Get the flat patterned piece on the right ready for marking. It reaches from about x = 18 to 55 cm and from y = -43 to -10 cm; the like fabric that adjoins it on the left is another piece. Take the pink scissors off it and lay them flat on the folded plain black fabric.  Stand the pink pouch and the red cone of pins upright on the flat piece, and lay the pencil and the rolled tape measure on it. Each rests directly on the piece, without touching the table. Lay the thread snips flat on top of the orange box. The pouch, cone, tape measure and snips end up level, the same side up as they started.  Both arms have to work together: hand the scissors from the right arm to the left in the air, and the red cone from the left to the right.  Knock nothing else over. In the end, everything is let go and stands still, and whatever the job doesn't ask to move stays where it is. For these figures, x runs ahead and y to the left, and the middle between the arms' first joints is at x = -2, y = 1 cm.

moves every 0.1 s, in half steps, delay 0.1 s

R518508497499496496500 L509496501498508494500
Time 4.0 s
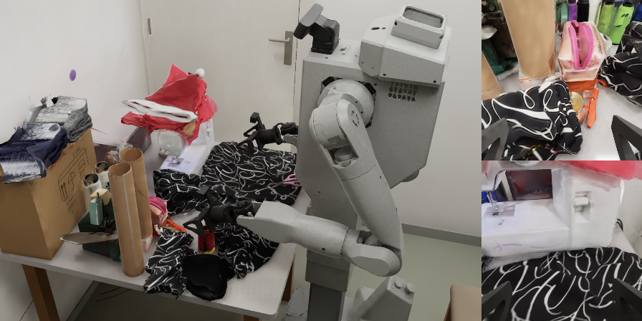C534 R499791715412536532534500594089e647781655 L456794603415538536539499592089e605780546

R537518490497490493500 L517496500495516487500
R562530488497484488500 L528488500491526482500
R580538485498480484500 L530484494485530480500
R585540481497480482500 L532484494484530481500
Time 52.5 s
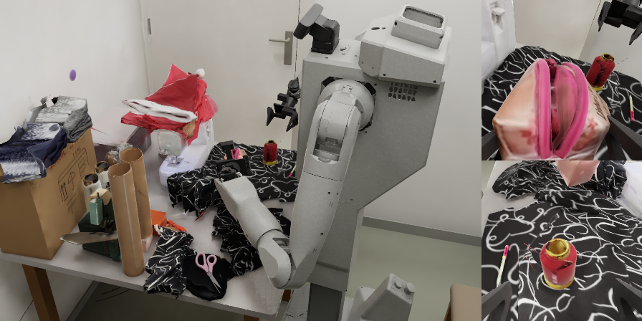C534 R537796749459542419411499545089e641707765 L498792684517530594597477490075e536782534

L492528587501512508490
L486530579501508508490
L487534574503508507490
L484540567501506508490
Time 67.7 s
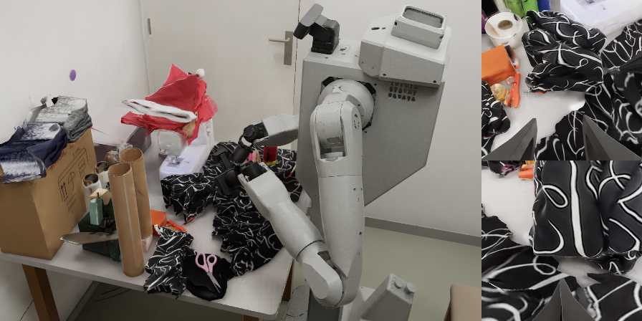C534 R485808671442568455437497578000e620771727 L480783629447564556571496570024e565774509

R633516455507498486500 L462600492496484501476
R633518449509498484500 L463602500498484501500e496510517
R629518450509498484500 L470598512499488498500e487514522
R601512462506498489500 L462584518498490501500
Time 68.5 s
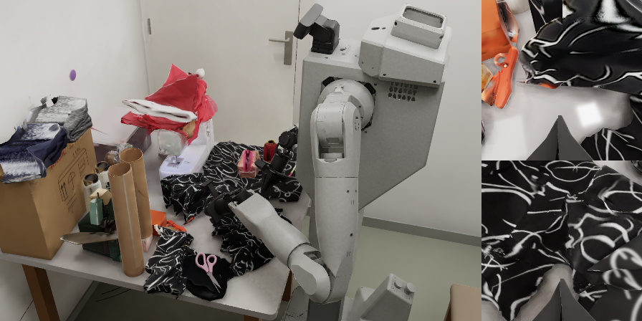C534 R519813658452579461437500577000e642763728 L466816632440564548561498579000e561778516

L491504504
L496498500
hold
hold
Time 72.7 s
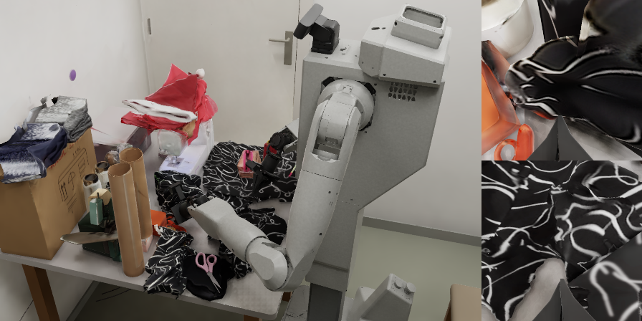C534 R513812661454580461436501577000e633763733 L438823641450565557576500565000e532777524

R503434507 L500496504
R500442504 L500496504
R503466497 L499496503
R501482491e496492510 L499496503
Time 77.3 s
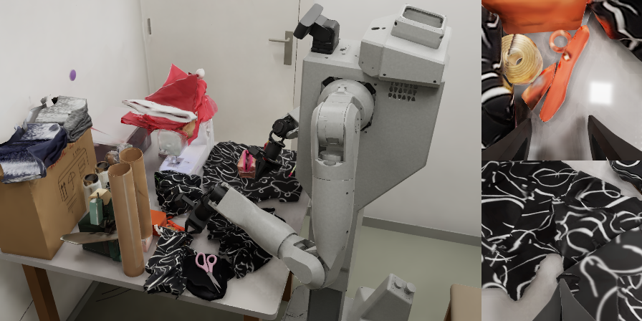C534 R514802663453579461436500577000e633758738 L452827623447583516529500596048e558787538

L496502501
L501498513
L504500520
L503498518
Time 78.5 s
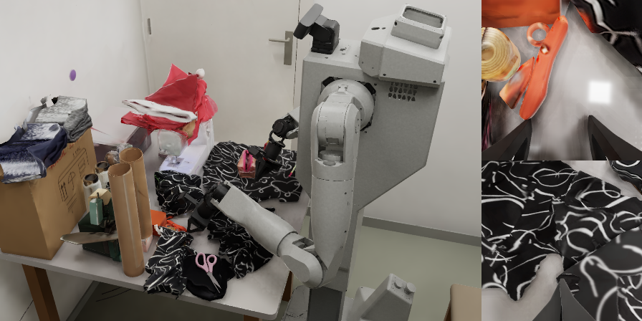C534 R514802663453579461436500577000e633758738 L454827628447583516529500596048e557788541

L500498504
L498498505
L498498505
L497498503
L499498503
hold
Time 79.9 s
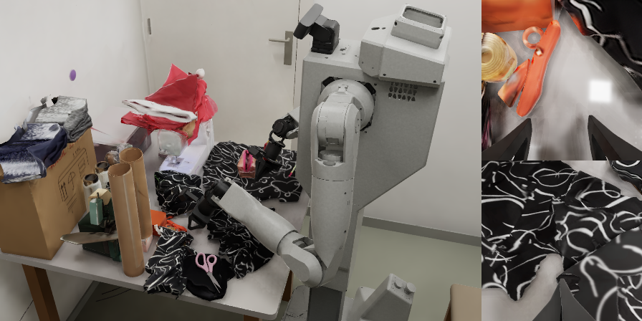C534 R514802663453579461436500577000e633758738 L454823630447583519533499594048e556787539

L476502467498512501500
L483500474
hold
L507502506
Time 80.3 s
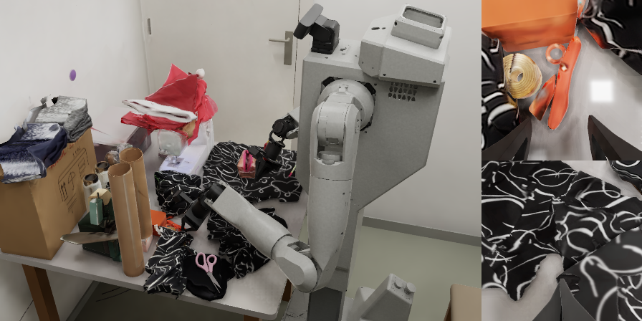C534 R514802663453579461436500577000e633758738 L449823623447583520537501593048e552785534

L506502504
L503500503
L503500501
L505504507
L507506512
L507512512
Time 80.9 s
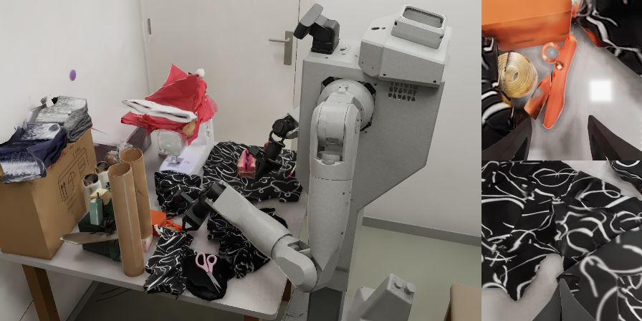C534 R514802663453579461436500577000e633758738 L451823625448583521537500593048e552785534

L503518507
L497520499e480492487
L495518498e475492482
L497514497
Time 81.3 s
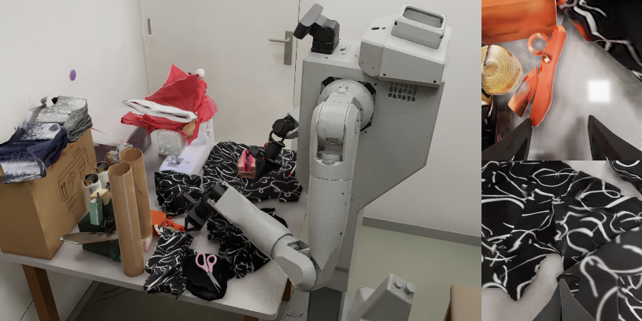C534 R514802663453579461436500577000e633758738 L451825628447582522537500593048e552785534

L497512493
L504506505
L508502514
L506502510e488498498
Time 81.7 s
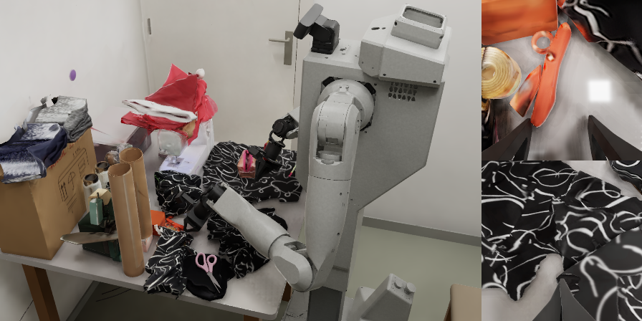C534 R514802663453579461436500577000e633758738 L451827628448583521537500593048e550785533

L506502510e486498497
L502498510
L499498509
L502500510
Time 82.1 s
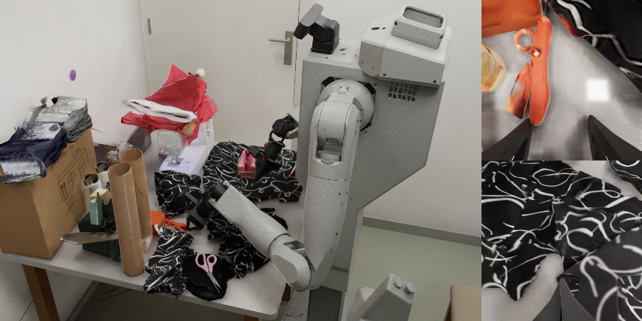C534 R514802663453579461436500577000e633758738 L453827630448583521537500593048e549785534

L504500509
L502500506
hold
hold
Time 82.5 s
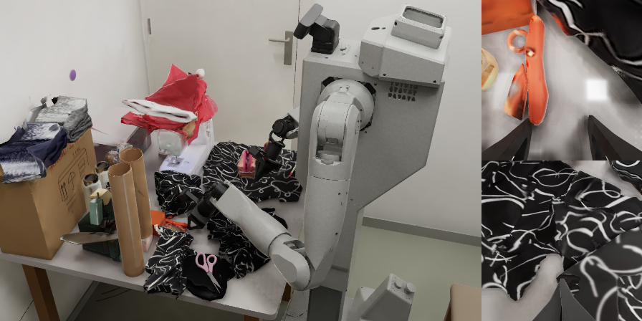C534 R514802663453579461436500577000e633758738 L454827631448583521537500593048e549785535

hold
L499484498
L500468496
L489472489500494500500
L475482480502488499500
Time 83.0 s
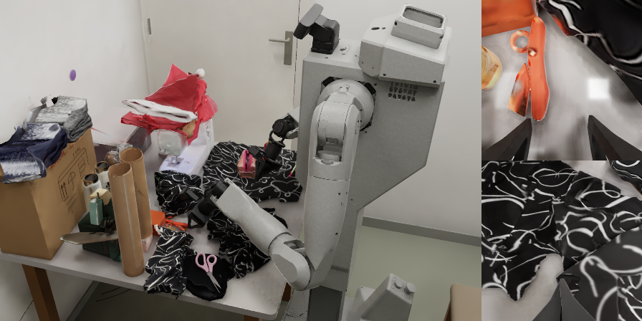C534 R514802663453579461436500577000e633758738 L454823631448583520537500593048e549785535

L469498476502486499500
L474506478499488498500
L487508488499494498500
hold
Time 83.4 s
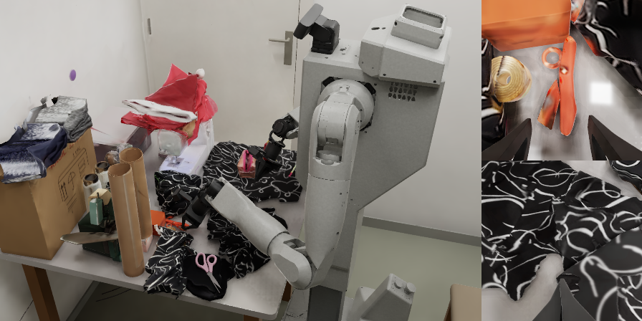C534 R514802663453579461436500577000e633758738 L449824626447583515529501596048e549786537

hold
hold
L494508500
L487518501501498502500
L487520499
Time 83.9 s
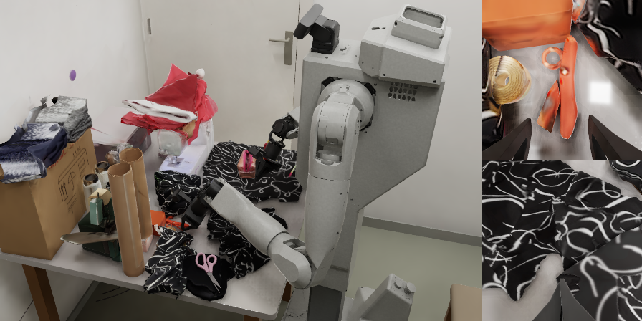C534 R514802663453579461436500577000e633758738 L447825627447583516528499596048e549786537

L493516499
L498508501
hold
hold
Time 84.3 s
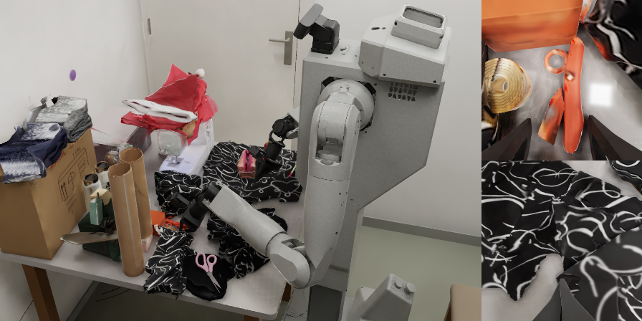C534 R514802663453579461436500577000e633758738 L446827626446583516528500596048e548786538

hold
L497500499500500500460
L500500500500500500460
L500500500500500500465
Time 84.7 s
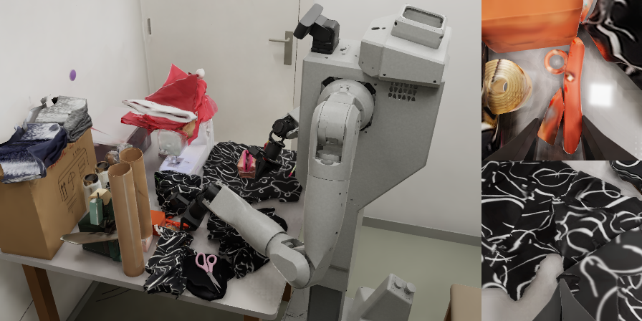C534 R514802663453579461436500577000e633758738 L446827626446583516528500596034e548786538

L499500498500500500466
L499500498500500500466
L500500500500500500466
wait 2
L525498492
L549496487
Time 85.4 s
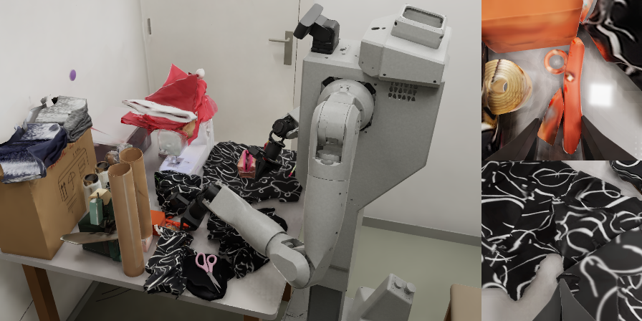C534 R514802663453579461436500577000e633758738 L446827626446583516528500596034e550786536

L565478478
L569466472501500502490
L537428479503500507490
L502398478503500512490e529500493
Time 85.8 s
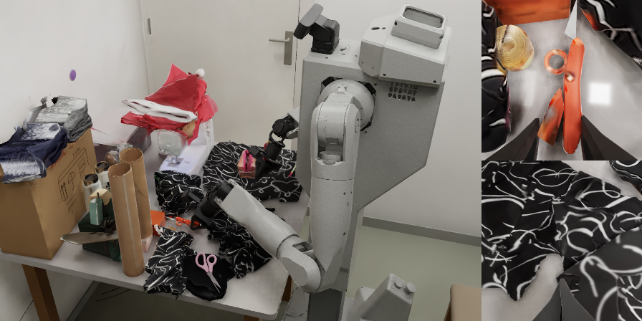C534 R514802663453579461436500577000e633758738 L459820623445582517528500596034e556785534

L454416493502494510490e498512538
L426444510502488506490
L414482528504486499490
L409494530503486497490
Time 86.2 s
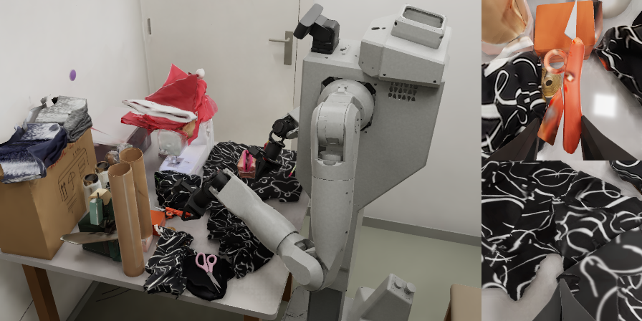C534 R514802663453579461436500577000e633758738 L446808622440579513523500597034e554787541

L416506523500486496490
L428510518500486494490
L457520517501492493490
L478526515501496493490
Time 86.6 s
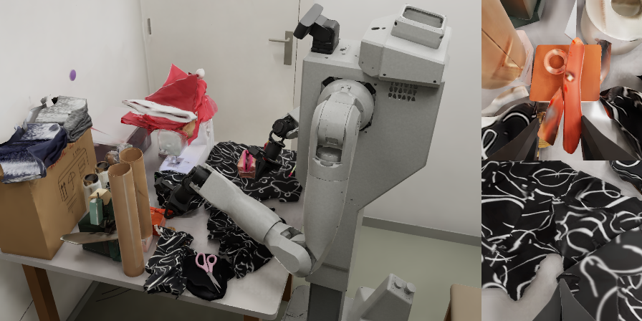C534 R514802663453579461436500577000e633758738 L431810625442581508513500599034e548789555

L489524504500496494490
L494520502500496494490
L500512504
L500500504
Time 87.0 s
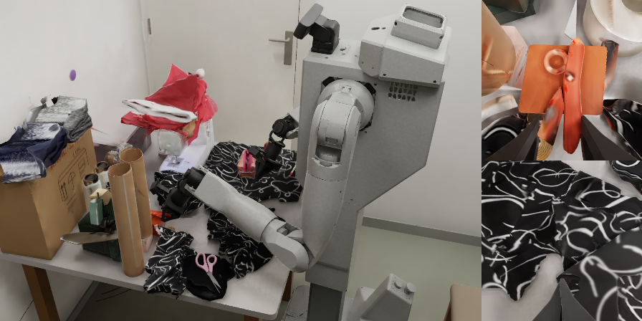C534 R514802663453579461436500577000e633758738 L430814626445583506512500599034e547789559

hold
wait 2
R482500488500496500540 L511480500500504506490
R462500474502494499540 L523460499501506513490
R442496467501494502540 L537450485502506514490
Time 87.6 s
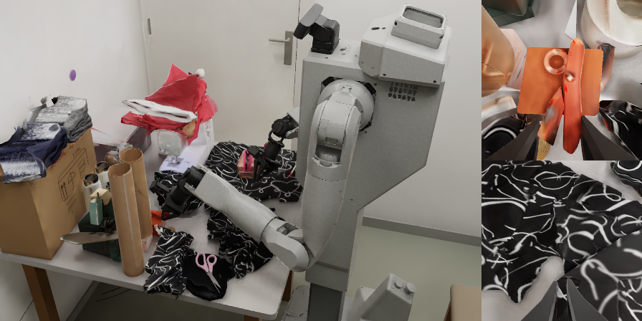C534 R511802660454579460434500575029e629760738 L431809626441581508513499599034e548789557

R433494467501494502523 L552464475501508513490
R444496473501494502510e425518500 L568478466499510509490
R450494477e430504509 L573484458499510507490e570494433
R455494486503496501500 L575488450500510506490e575488429
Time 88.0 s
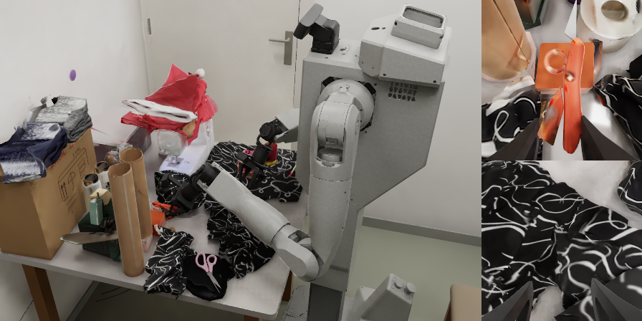C534 R502802653456579457431501572051e616765736 L442802621436576513519500598034e557788546

R456496487 L581492450500510504490
R450492483501496502500 L572490439500510504490
R452494476500494500500 L560488429498508505490
R446498472502494499500e414488511 L548486420497506503490
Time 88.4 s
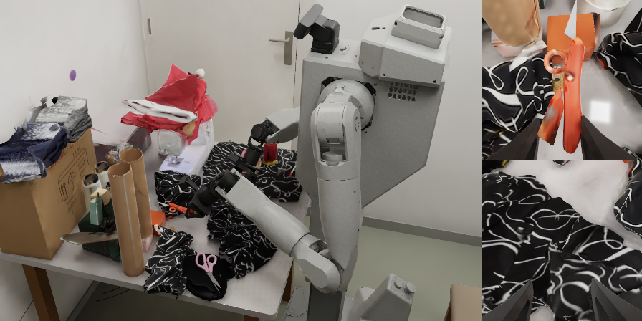C534 R494802649458579456429501570051e603764738 L455799611435574518525499597034e569784530

R437496472503494501500 L545490424499506503490
R416494469503492503500 L534490419
R412496458503492501500 L532494418498504501490
R414498453501490502500 L524494430e514438406
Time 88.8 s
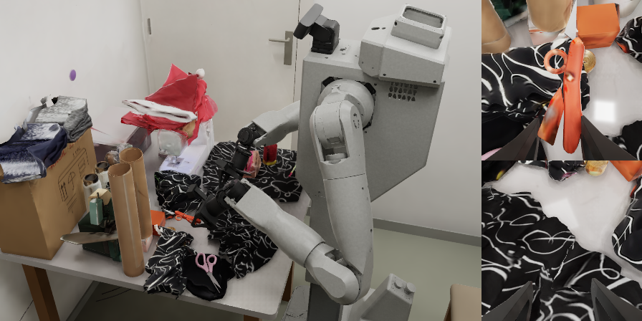C534 R482803643461581456425500566051e586763736 L461796595433572520528499596034e575775513

R412502453501490502500 L521498444e504440414
R413508460503490501500 L511500470
R421510459503490501500e402478475 L506500489
R427514463502490499500e408472481 L503498503
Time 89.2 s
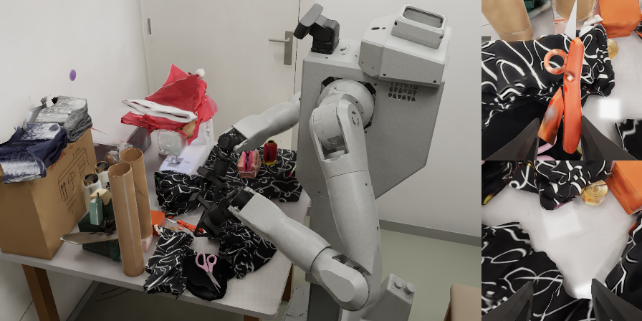C534 R467805634465581454420500560051e568761731 L462796586433572518528501596034e576767501

R425514470502492499500 L503498503e485484478
R426518478503494501500 L501498504e481482475
R436522474501492502500
R446530472502492499500e435474472
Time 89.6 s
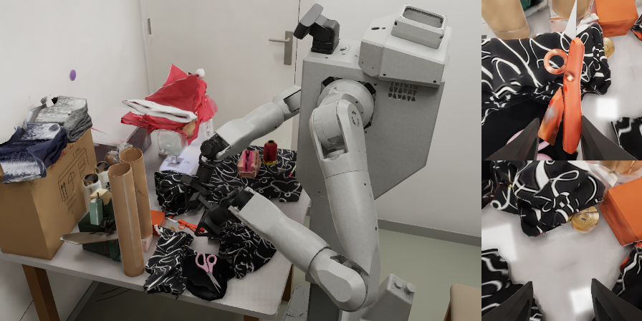C534 R454809629468582452417500556051e553757726 L464796587434573520529500596034e575766499

R447532476504492499500e435472472
R448522482503494501500
R445512486501496504500 Le486486482
R472510490 Le487488484
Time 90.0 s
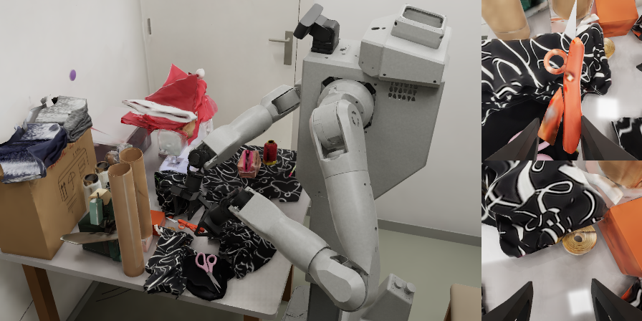C534 R445815625470582452415500552051e544754721 L463796587434572519528500596034e574766499

R491506495
R503502497
R503504501
R503504501
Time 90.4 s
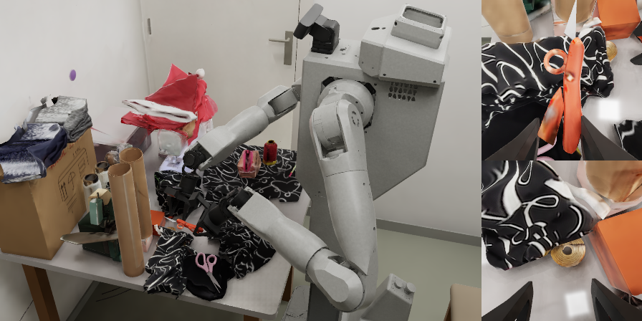C534 R443815624470583452415499552051e541754719 L463796587434572519528501596034e573765497

R503504501
hold
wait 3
R494518496500496500500
R488536492500492500500
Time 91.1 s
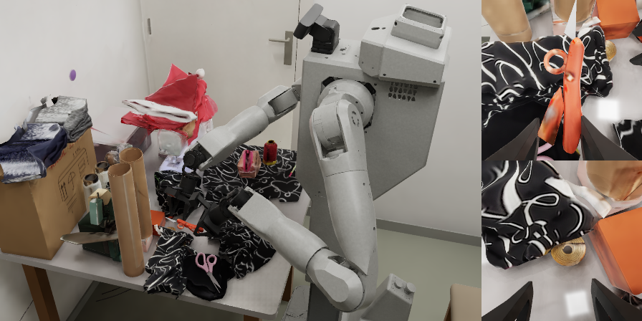C534 R443816624471582451414499551051e541754718 L463796587434572519528500596034e573765497

R481548490502492499500
R477540481500492500500
R475526482
R480516482500498500500
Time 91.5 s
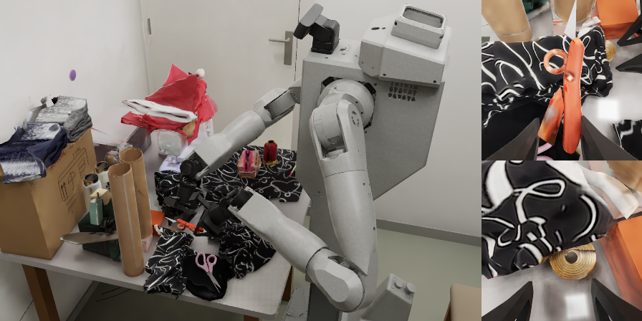C534 R440826621474583450411500546051e538754713 L463796587434572519528500596034e573765497

R486508482
R488504486
R492498490
R495496493
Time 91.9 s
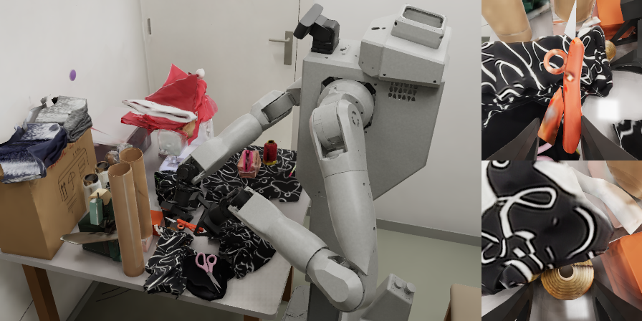C534 R439827619475583450411500546051e536755710 L463796587434572519528500596034e573765497

R497498497
hold
R497498499
R497496499
R499498498
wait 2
